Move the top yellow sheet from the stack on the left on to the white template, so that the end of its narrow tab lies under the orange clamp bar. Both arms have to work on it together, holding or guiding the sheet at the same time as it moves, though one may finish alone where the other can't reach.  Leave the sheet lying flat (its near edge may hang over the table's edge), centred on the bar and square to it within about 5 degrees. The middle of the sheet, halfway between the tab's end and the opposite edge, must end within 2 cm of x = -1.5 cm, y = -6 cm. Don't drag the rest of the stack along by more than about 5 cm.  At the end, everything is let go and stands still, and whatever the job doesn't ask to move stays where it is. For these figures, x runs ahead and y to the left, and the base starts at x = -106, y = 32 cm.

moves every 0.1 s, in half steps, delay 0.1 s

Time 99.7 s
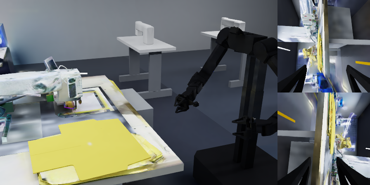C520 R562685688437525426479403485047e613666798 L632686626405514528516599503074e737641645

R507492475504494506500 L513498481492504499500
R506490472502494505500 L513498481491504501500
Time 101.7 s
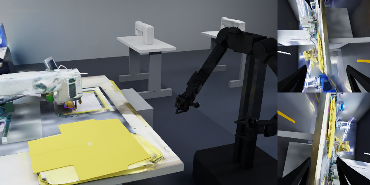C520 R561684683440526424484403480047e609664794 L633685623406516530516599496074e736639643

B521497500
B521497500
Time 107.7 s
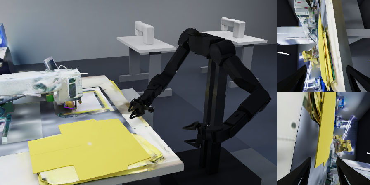C520 R490684666440526424484403480047e538664777 L562685605406516530516599496074e665639626

hold
R492506497
R487512495
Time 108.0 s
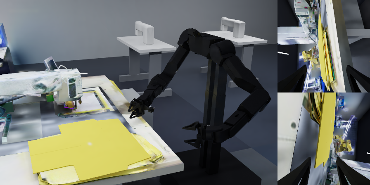C520 R490684666440526424484403480047e538664777 L562685605406516530516599496074e665639626

R469526491499502502500
R455532482
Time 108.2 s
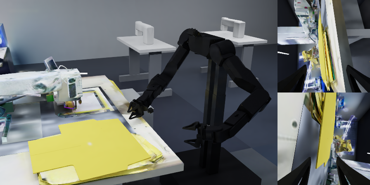C520 R489686665440525424484403481047e538663776 L562685605406516530516599496074e665639626

R446532479
R445524480504504501500
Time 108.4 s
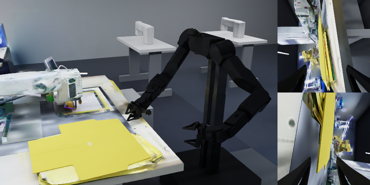C520 R485688663440523423485403482047e537662772 L562685605406516530516599496074e665639626

R452512487
R462508488
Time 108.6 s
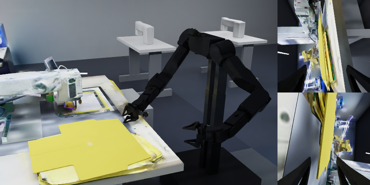C520 R481690662440523424486403482047e536660769 L562685605406516530516599496074e665639626

R469506491
R472502490
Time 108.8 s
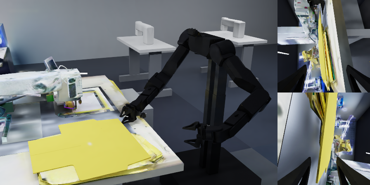C520 R477691660439524424486403481047e535657765 L562685605406516530516599496074e665639626

R477498492e485474478
R482498491e484474479
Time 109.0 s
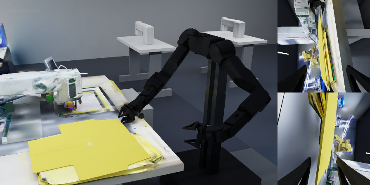C520 R475691660439524424485403481047e534656763 L562685605406516530516599496074e665639626

R487500493
R487504495
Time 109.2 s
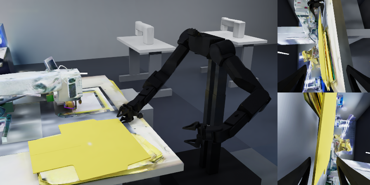C520 R473690659439523424486403481047e533654762 L562685605406516530516599496074e665639626

R491504490
R490498488
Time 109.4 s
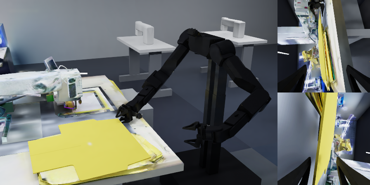C520 R472691659439524425486403481047e532652761 L562685605406516530516599496074e665639626

R491496490499500497460
R495496496499500497460
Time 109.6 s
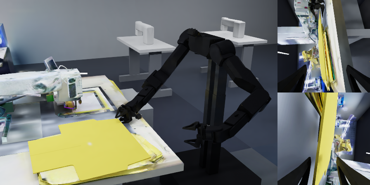C520 R471691658439524424486403480041e532651759 L562685605406516530516599496074e665639626

R499498497498502499467
R499494496498502499487
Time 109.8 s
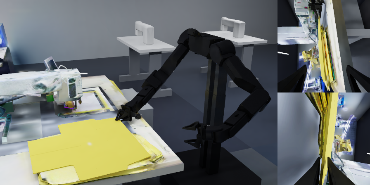C520 R471691658439524424486403480011e532651759 L562685605406516530516599496074e665639626

R499496496499500497493
R501496496498500499493
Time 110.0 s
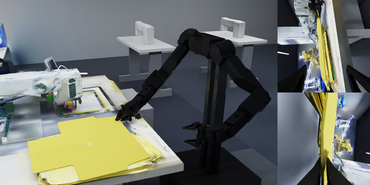C520 R471691658439524424486403481009e532651759 L562685605406516530516599496074e665639626

R499496496498500499493
R501498496
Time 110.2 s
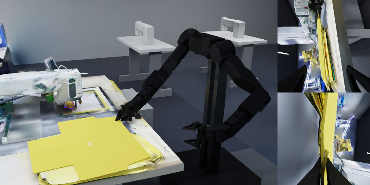C520 R471691658439524424486403481009e532651759 L562685605406516530516599496074e665639626

R499496496
R501496498
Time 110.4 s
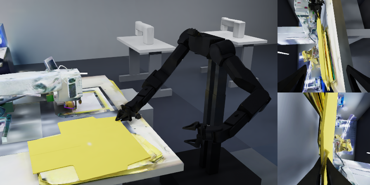C520 R471691658439524424485403481009e532651759 L562685605406516530516599496074e665639626

hold
hold
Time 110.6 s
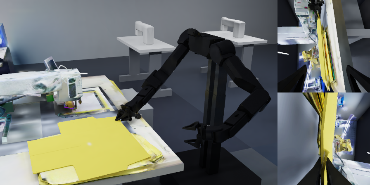C520 R471691658439524424485403481009e532651759 L562685605406516530516599496074e665639626

hold
R509500505 L496504499
R515500512 L494506498499500502500
R539498529497502501493 L487514495501500504500
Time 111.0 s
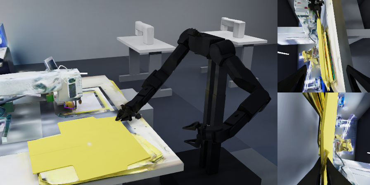C520 R471690657439524425485403481009e532651759 L562685605406516531516599496074e665640626

R557510548 L480522495
R567518562 L477532498505498504500
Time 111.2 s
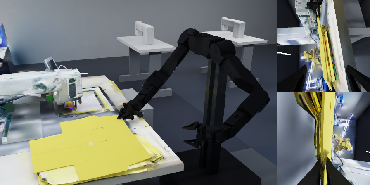C520 R475688658438523425485403483009e533654763 L561684604406514531513599495074e663641626

R566510558499500502493 L480534501505498504500
R559496542 L482530498
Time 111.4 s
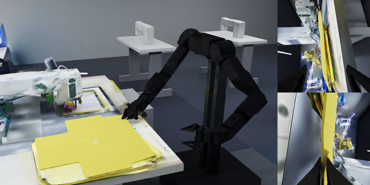C520 R481691664437524426484403482009e535659771 L559686603406513530512599495074e660644626

R562496539 L483526500504500501500
R564504546501498504493e517526566 L481524500503500503500
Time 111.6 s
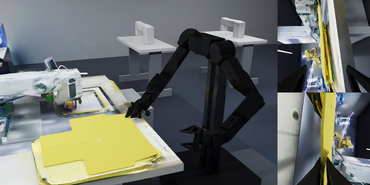C520 R486690667437523426484403484009e537663776 L557688602405512530511599496074e658646627

R560508547 L481524500
R561512549502500501493 L482524502504500501500
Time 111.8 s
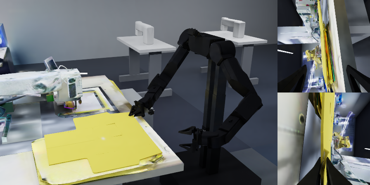C520 R491689671436522426485402484009e538665781 L556689602405510530509599496074e656647627

R563508550 L484522503
R558508544 L483518500
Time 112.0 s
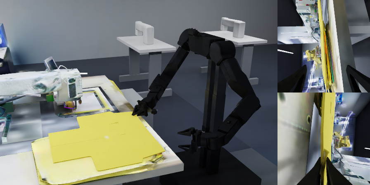C520 R496689674435522427485402485009e540667785 L554690601405509530509600496074e654649627

R560512547 L483518505503500503500
R558508546503500503493 L485516505
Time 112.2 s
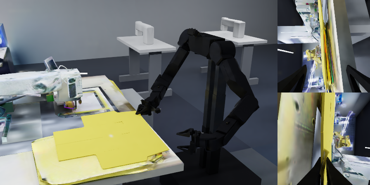C520 R501690678436522427484402485009e543669790 L553691601405509530508600496074e652650628

R555508543 L483518505
R548512538 L487514506
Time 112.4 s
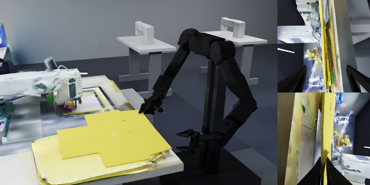C520 R506690681435522427484402485009e545670793 L552692600405507530507600497074e650651628

R537508532 L488512504
R532510530501500503493 L491512507
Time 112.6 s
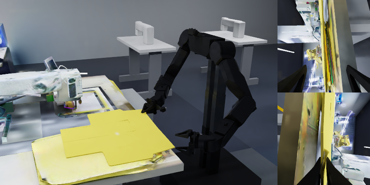C520 R510690683435522427484402485009e546671796 L551692600405507530507600497074e649651628

R528512527 L490512509
R525514526 L492512510
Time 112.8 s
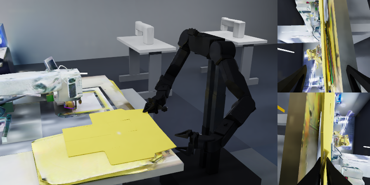C520 R511690685435521427485402485009e547672797 L551692599405507530507600497074e649651628

R521512525 L490510509
R519510524 L490510509
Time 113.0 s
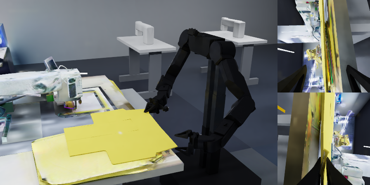C520 R514690686435521427485402486009e549672798 L551692599405508530507600497074e648651628

R519512524 L492508510
R519512524 L492510510
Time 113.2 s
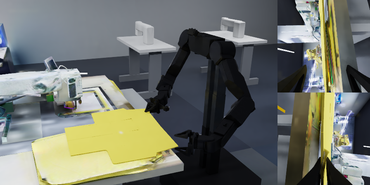C520 R515690687435521427485402486009e549673799 L550692599405508530507600497074e648651628

R516512521 L492510510
R512512519 L492510510
